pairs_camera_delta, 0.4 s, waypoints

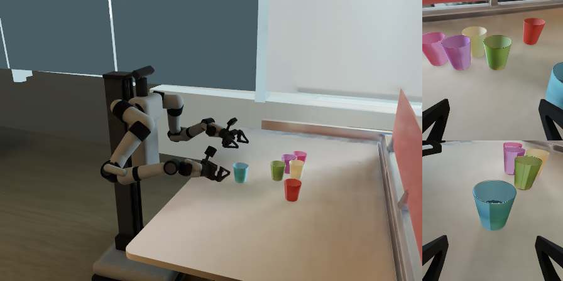R 49 136 1750, 76 4 65, 62 26 -74, 89. L 160 18 1967, 75 45 -48, -63 27 -73, 89. Base. Camera 821, 0 -94 -34

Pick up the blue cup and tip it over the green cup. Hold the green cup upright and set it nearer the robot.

L: grip=-1 | base forward=+20 left=-2 turn_left=+0.0
